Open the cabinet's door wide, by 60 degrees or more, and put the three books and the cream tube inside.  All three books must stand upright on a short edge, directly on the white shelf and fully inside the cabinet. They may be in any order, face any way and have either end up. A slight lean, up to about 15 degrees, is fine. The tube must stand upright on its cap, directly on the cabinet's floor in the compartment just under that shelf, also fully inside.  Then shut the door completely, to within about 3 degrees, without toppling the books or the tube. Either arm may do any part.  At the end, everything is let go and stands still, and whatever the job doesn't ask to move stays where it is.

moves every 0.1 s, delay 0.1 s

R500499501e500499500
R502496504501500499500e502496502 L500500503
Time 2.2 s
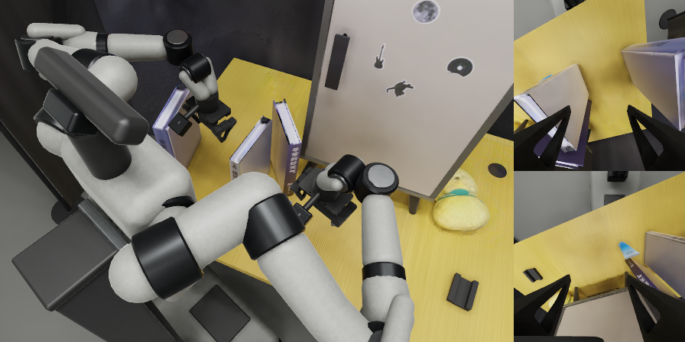C557 R539701356497600503429496570089e540644270 L475703418500600500430500572089e391638419

R502492509502501498500e503492504 L500500504
R504488515504502498500e505488505 L500500503
R505484518505502497500e506484507 L500499502
R506481521506502496500e507479508
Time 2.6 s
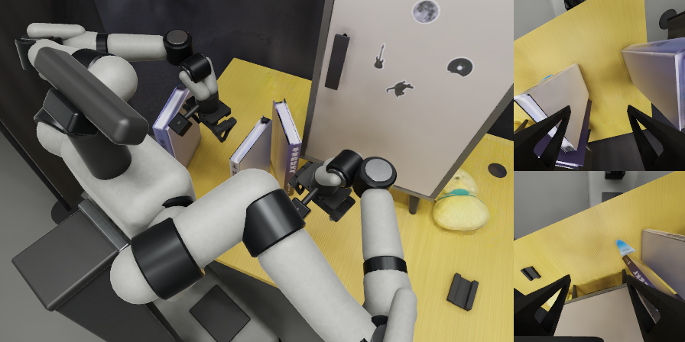C557 R538698360498600507430494571089e541640272 L475703418500600500430500572089e391638419

R507478524507502495500e507475509 L500500502
R508475526508502494500e506471509
R509471527509503493500e504468508
R509469528510503492500e502465507
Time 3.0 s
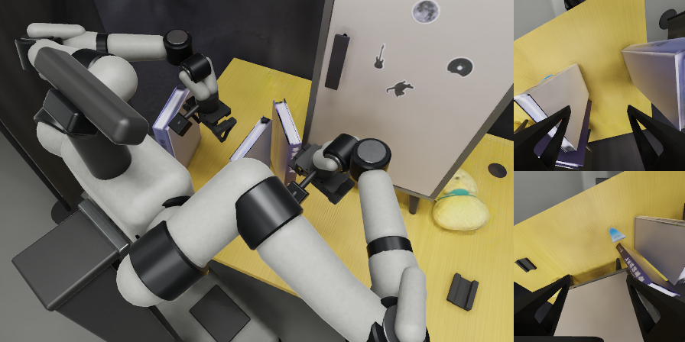C557 R538690370503599517431490571089e543631275 L475703418500600500430500572089e391638419

R509467527512502491500e500462506
R509465526513501490500e497460504
R509462525513501489500e494459503
R508461524514500488500e491459502
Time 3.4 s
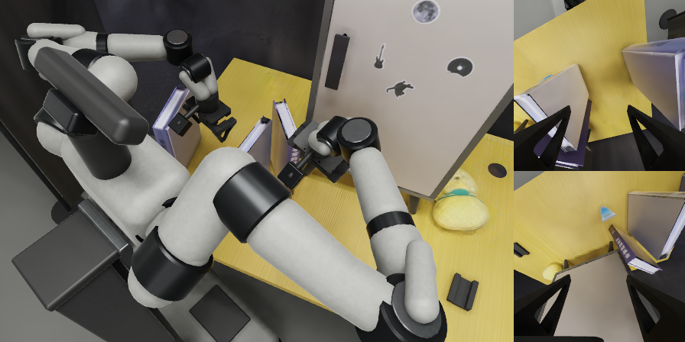C557 R539679379513594531430486570089e543617277 L475703418500600500430500572089e391638419

R509459523515500487500e487459499
R508458520515499487500e484460497
R508457517516498486500e481462495
R507456515516497485500e478464492
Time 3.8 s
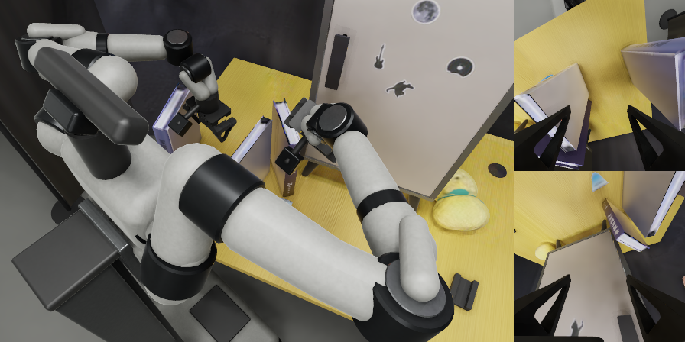C557 R540666387526583549426484566089e537602277 L475703418500600500430500572089e391638419

R505457511515496485500e476467490
R504456509516495485500e474471488
R502457507516494486500e473475487
R501459503514494486500e473478486
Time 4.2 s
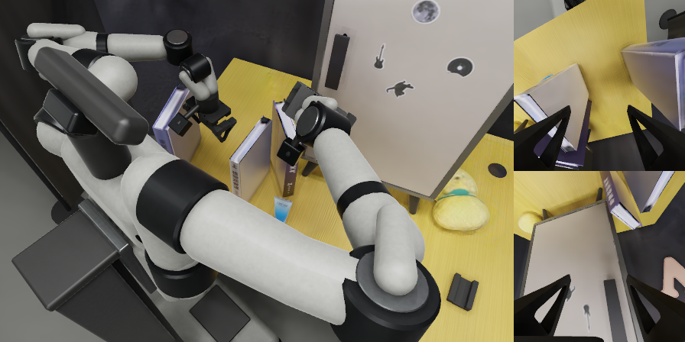C557 R539653390535567566419486557089e528591273 L475703418500600500430500572089e391638419

R501460501513494486500e473482486
R499463499513494487500e474486485
R498467498512494488500e476489486
R497470497510494488500e477492487
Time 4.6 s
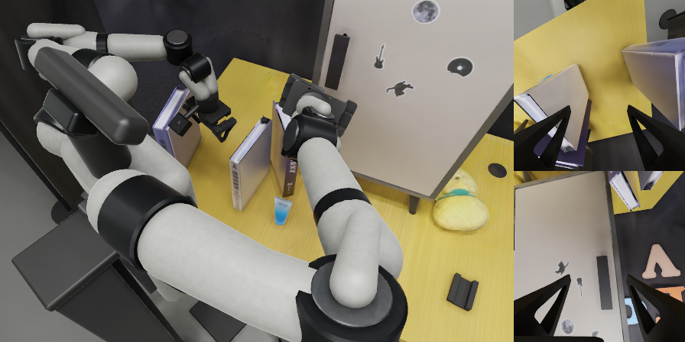C557 R537642389538550578413491548089e518585269 L475703418500600500430500572089e391638419

R497473497509494489500e480494488
R497477496508494491500e483496489
R497481496506495493500e486498491
R499484498505497494500e490499493
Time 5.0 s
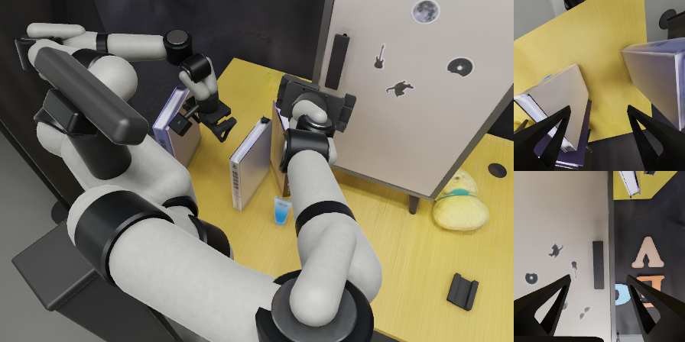C557 R535635387536539585408498540089e512583265 L475703418500600500430500572089e391638419

R500488499504499496500e494499496
R501493499e497500498
R501495500
R501495501
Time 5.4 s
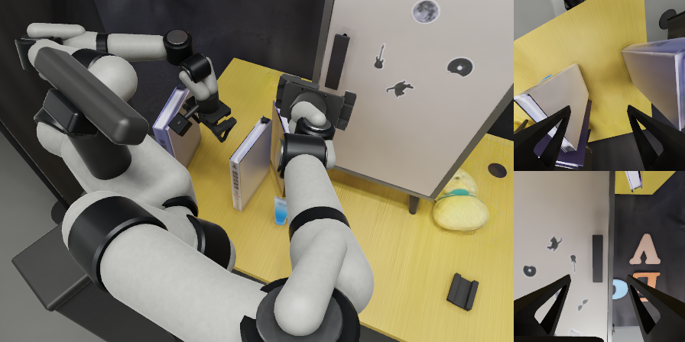C557 R535633387536536586408499539089e510583264 L475703418500600500430500572089e391638419

R501495501
R501495501
R501497500
R501498500
hold
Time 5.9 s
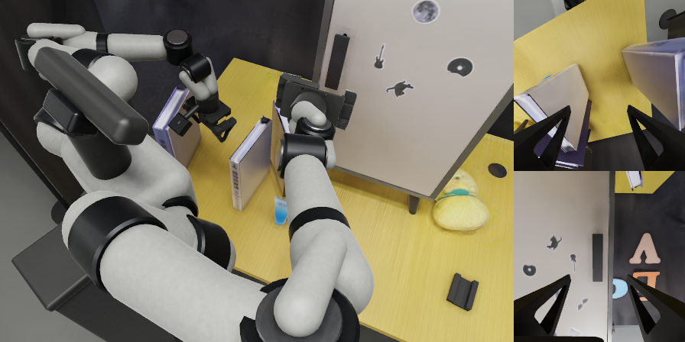C557 R535633387536535586408499539089e510582264 L475703418500600500430500572089e391638419

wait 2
R502500506500500500495
R505502511500500500495
R505504514499500500490
R505508514498500501490 Le502486502
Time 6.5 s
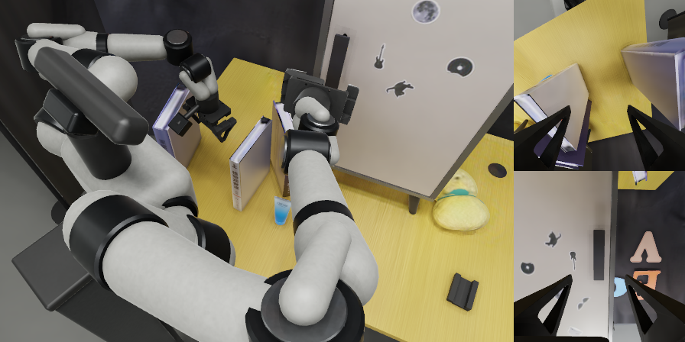C557 R537632390536534587408500538081e512582267 L475703418500600500430500572089e391638420

R505507513499501501490 Le502484502
R506507513499501501490 L500497504
R505508513499501501490 L499499505
R507506514499501501490 L498502500
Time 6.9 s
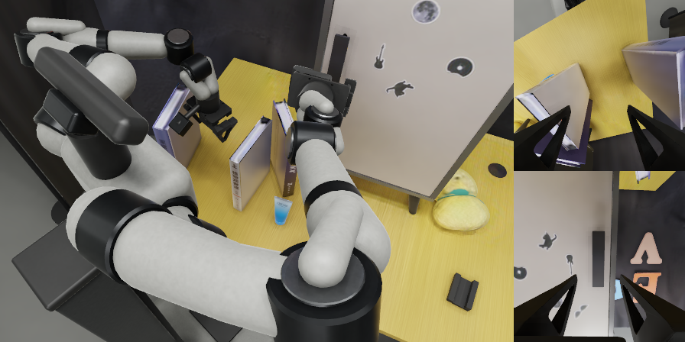C557 R540633395536534587408501538063e516581273 L475702417500600500431500572089e392635420

R506508513499502501490 L498501500
R506507514499502501492 Le502487501
R505508514 Le503486501
R506506514 L501498502
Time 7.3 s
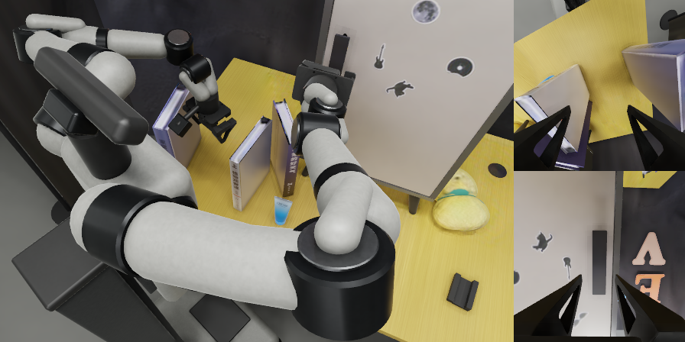C557 R542634400537534587408500539052e519580278 L474703417500600499431500572089e392633420

R506507513 L501499502
R506506514
R506507514
R503506510 Le502490501
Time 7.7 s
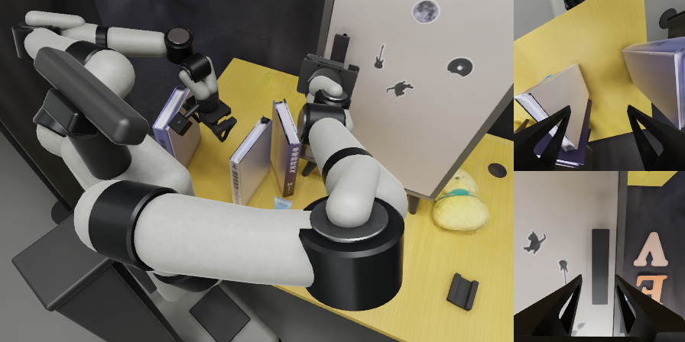C557 R545635405537534587408501539052e522580284 L475702418500600500430500572089e392631420

R503506510 Le503489501
R504505512 L501498502
R506505515 L501498502
R504506513
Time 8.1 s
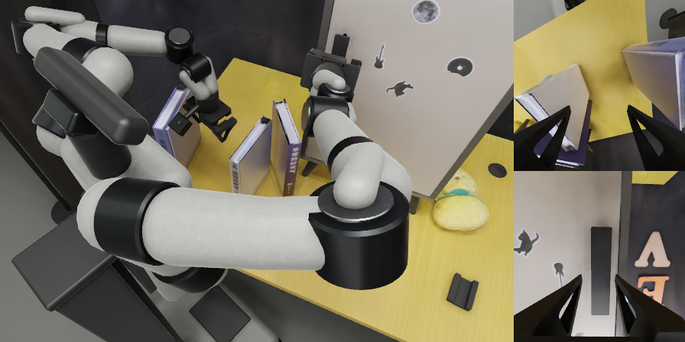C557 R547636410537534587408501539052e524581288 L475702417500600500430500572089e393629421

R502505507499501501495
R500504502499501501495
R500504500499502501490
R500504500499502501490
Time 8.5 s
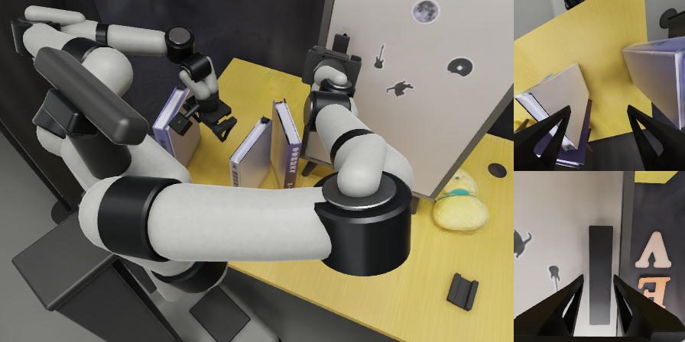C557 R548636411537534586408501539044e525581290 L475702417500600500430500572089e393629421

R500503501499501501490
R499503501500500501490
R500502500500500501490
R501502499500501500490
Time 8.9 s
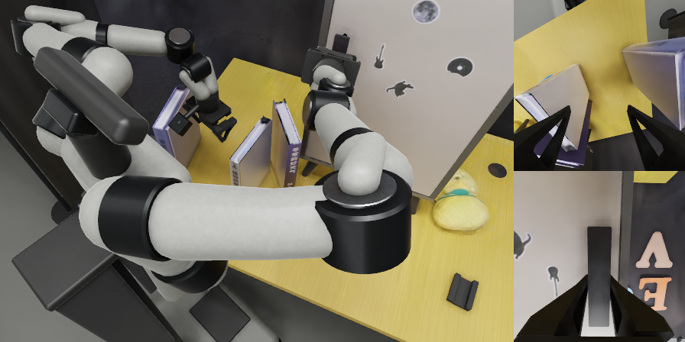C557 R547636412537534586408500539029e526581290 L475702417500600500430500572089e393629421

R501501499500501500490
R501501499500500500495
R501501500500500500495
R499500494500500500495 L498502496502501498495
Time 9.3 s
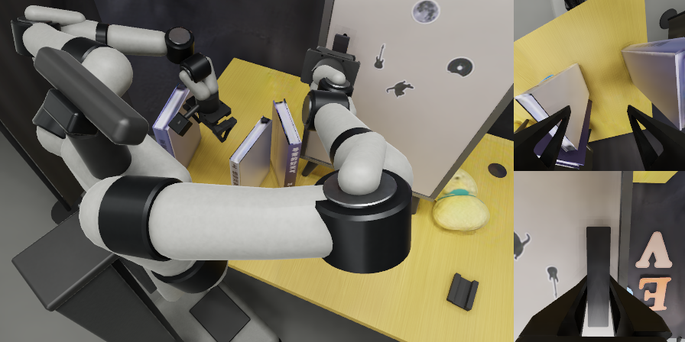C557 R547636412537534586408500539029e525581290 L475702417500600500430500572089e392628420

R498500488500500500505 L497505491503503495495
R499500483 L495506485503505494490
R499501483 L495505487504504495490e493481495
R500500483 L495503490504503496491e496481495
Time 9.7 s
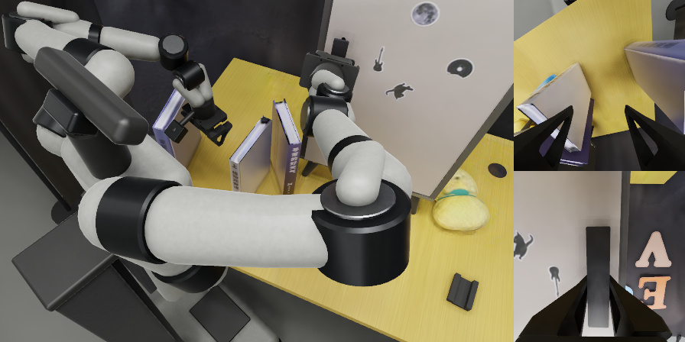C557 R546636408537534586408499540029e524581286 L473705415507600505432501574075e390624419

R500500483500499500500 L497500490503504496500
R500500482 L500500493504504495500
R500500482 L498502490503504496500
R500500482 L501498492504503495500
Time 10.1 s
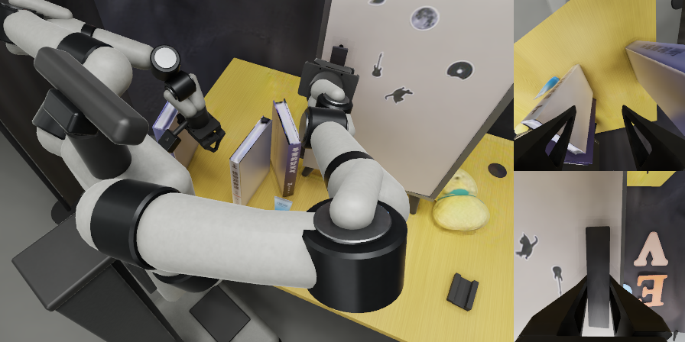C557 R545636402536534587408498539029e522581281 L471708411512599508436502577072e388618417

R500500482499499499500 L501498493504503495500
R500500485 L501498493503503496500
R501500485 L502499494503503495500
R501500484 L501500492503503495500
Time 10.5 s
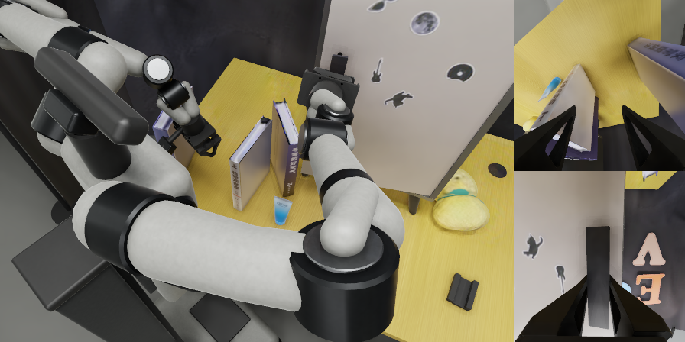C557 R544636397535534587407499538029e519581275 L470708409518598512438502579072e388613414

R502500482500499499500 L500501489503503496500
R502500482 L502499491503504495500
R502500482 L502500490503504495500
R502500482 L501500490503503495500
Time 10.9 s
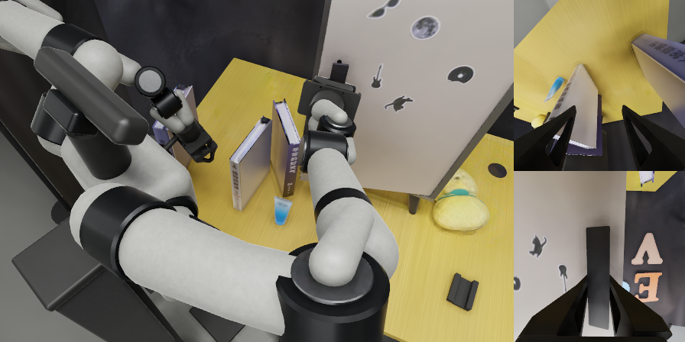C557 R543636391534534588407499537029e516582270 L469710405524596515442502581072e387611412

R502500485499499500500 L501500491502503496500
R502500485 L503500491503503496500
R503500484 L505502489503502495500
R504500482 L505504485502502495500
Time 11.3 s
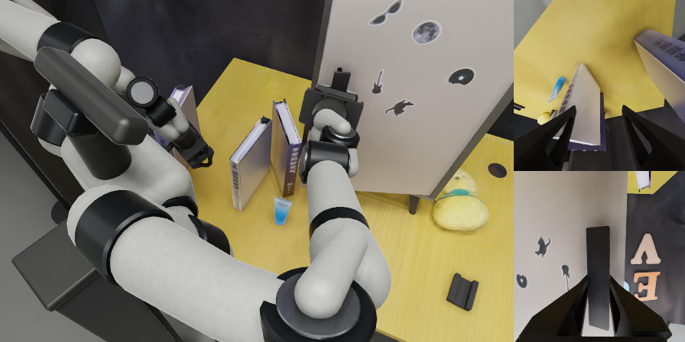C557 R543637385533534588407498536029e512584265 L468711402529594519444501583072e386610411

R504500482 L507503486502503495500
R504499482 L507504483501504496500
R504500482e490511481 L507504483502503495500
R504500485e492511484 L506504484501502496500e508501502
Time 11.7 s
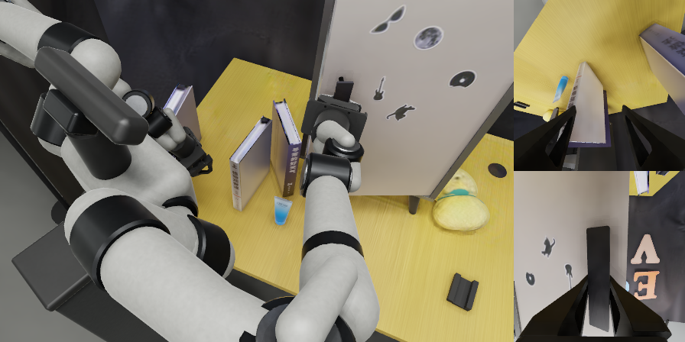C557 R544637379534534588407499536028e508586259 L470713398536591522447501585072e387612411

R505501485500501500514 L506504485500502497500e511501504
R505501484500502500500 L513501495503502497500
R505499484 L516501493503502496500
R502500484499501499491 L509506486502502498500
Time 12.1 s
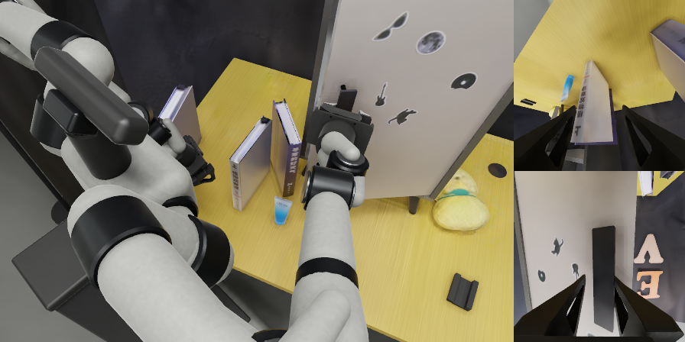C557 R547637373536534587408498539041e504590254 L473714394540589522448502586072e389614412

R501498485499501499495 L507508486501501498500
R503498485500501499494 L508507486e515509509
R503498487 L507506488501501499500e516506508
R502498487500500499500 L510504491
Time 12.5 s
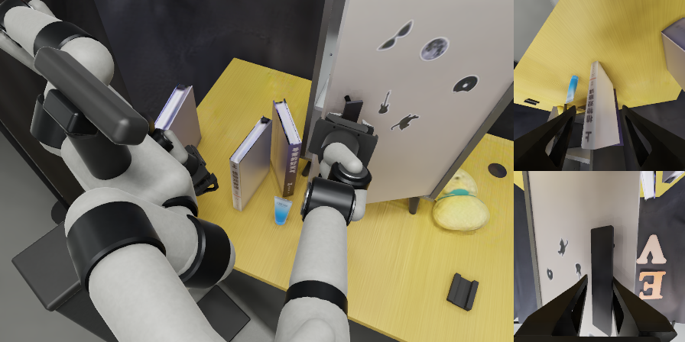C557 R548637368538534586409499541032e500593249 L473718388541588522449502586072e393618415

R503498486500501499500 L514502493502500498500
R503499485500502499500 L512505490
R503499486 L512506488500500499500
R503499486500501500500 L512506489e517512508
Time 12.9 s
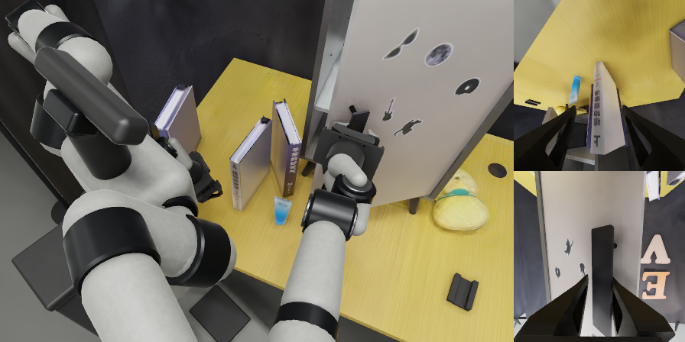C557 R550637362542534584411499545032e495596246 L477719385542587524449501586072e398622417

R502499486 L513505491500500498500e518511507
R502499488500500499500 L510504491
R502499488500500499500 L510504490
R503499487499501500500 L511505489
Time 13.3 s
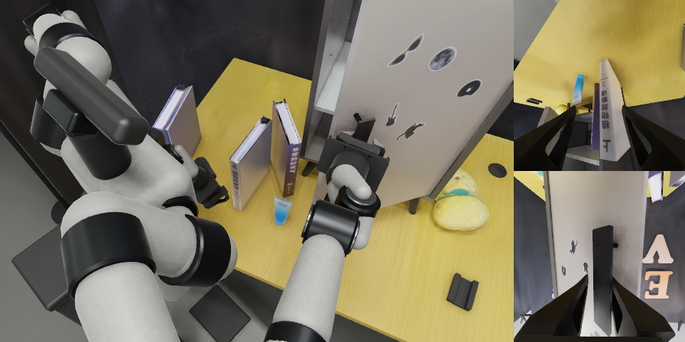C557 R552637357544534583412499547032e491600243 L481721383544586525449501586072e403626419

R505499486e489504495 L512506489
R506498486500501499500e489502496 L514505491500499499500
R505501486 L513505491
R503504486500501501500 L513505489e519513504
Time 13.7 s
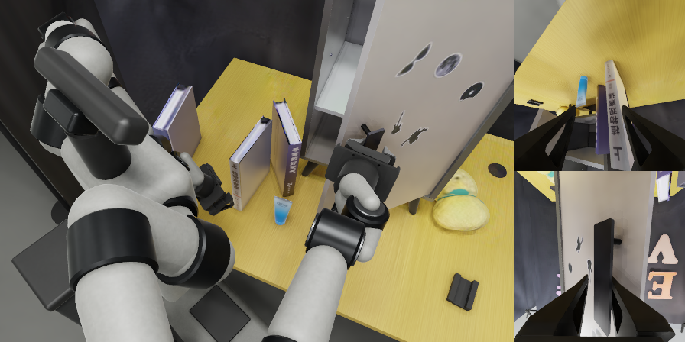C557 R555636351547534582413500550032e487602241 L484723379544586525449501586072e408631420

R502501489 L512503492500499500500e518509503
R503500489499501500500 L512503492
R506500487 L511505490500499500500
R507499486500501499500 L512506490
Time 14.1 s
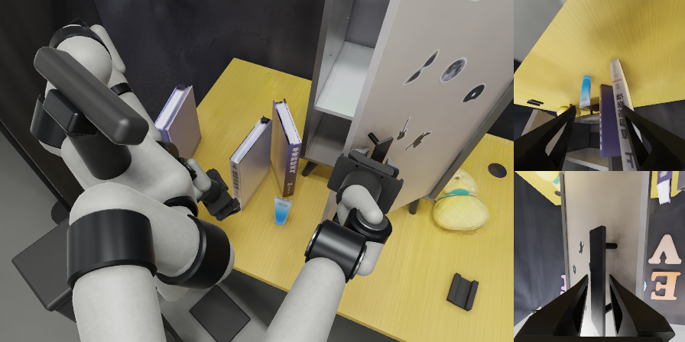C557 R556637347548535581414499551032e484604239 L488725377543586527448500585072e413636421

R507499486500501499500 L514505490
R507498486500501500500 L514505491499499499500
R507499486500501500500 L513505491
R507498489 L512504492500498500500
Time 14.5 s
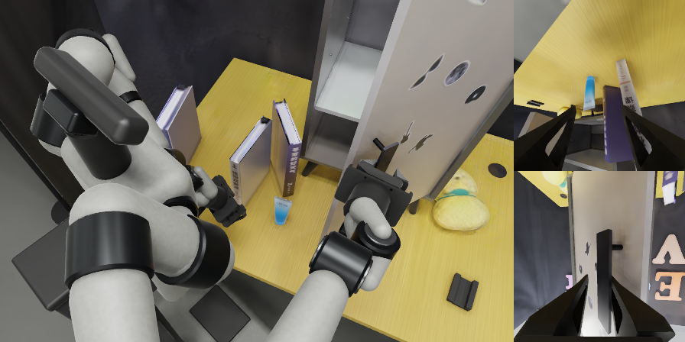C557 R559637342550535579416498554032e482606239 L492728374544586526447501585072e417641421

R507498489499501499500 L513504493500498499500
R508498489 L513506493500499498500
R509498488500501499500 L514507494
R510498487500502499500 L515506494501499498500
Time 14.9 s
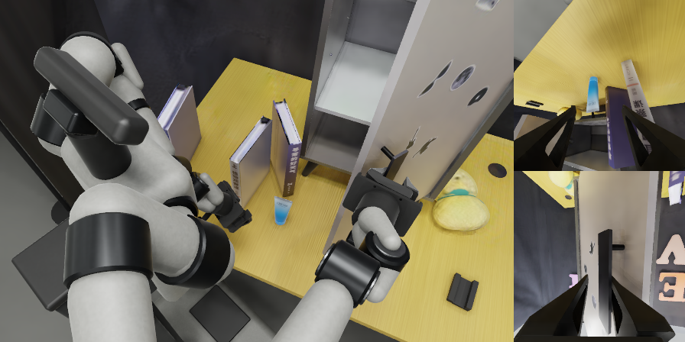C557 R562638337552535578417499556032e480607238 L495731372544585528446500584072e421646420

R509497488 L515505493501499497500
R508497488500501499500 L514506492501499498500
R507498490 L513505494501499498500
R508498490500501500500 L514504497501499497500
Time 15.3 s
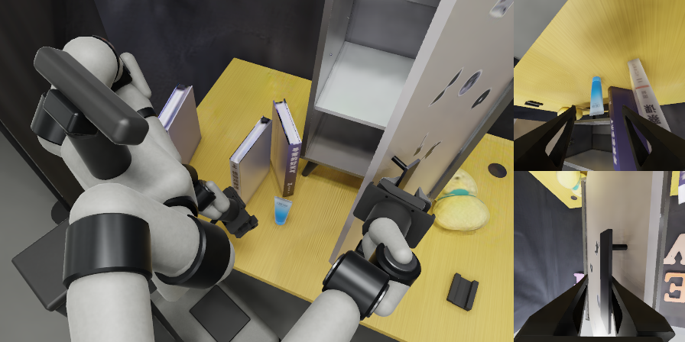C557 R566637333555534576419499559032e479607238 L500733370546584530445500584072e424651418

R509498490 L513506498502499496500
R510498489499501499500 L513508500503499495500
R510498491499501499500 L513507498502499496500
R509498492e502493502 L512507498501499496500
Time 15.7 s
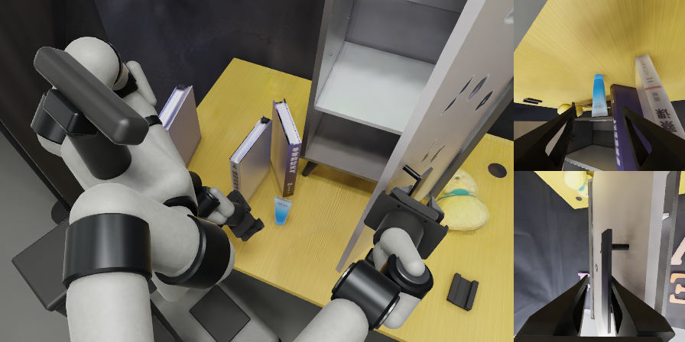C557 R570637329557534574421499561032e479607238 L503737370550580533445500583072e426655416

R508499493500500500500 L513505498501499496500
R506500494 L511505498502499496500
R505499495500500500500 L510503497501499497500
R505499496 L508503499501499497500
